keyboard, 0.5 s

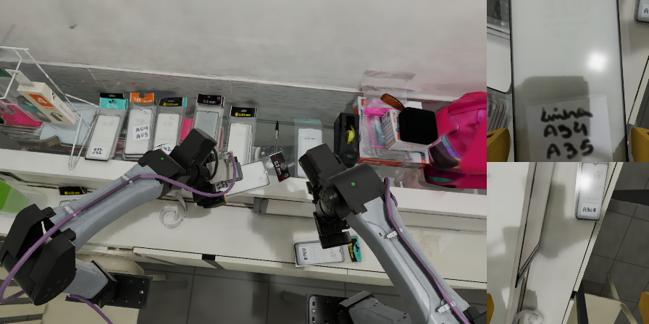R 195 708 140, 11 99 3, 17 1 -98, 93. L -54 789 241, 46 88 11, 23 0 -97, 74. Camera 879, 1 93 36, 100 -1 0

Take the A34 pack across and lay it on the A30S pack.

R> a43 f1 w44 q1 j2 L> d1 x6
